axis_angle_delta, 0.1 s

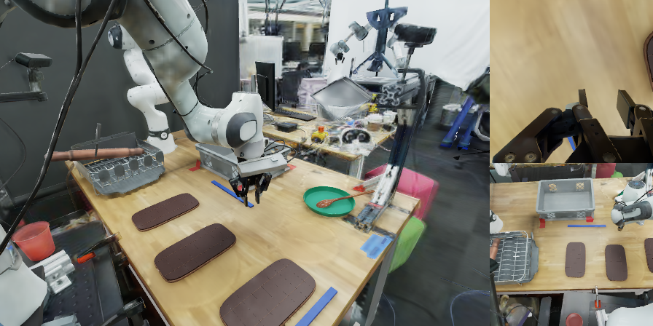R 599 5 98, 0 -1 -100, -96 28 0, 37. Camera 219 -526 546, 51 75 -43, 81 -58 -5

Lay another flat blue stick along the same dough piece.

position: 2.2 3.5 -0.3; rotation: 0.10 0.02 0.99 6.8; gripper: 3.7
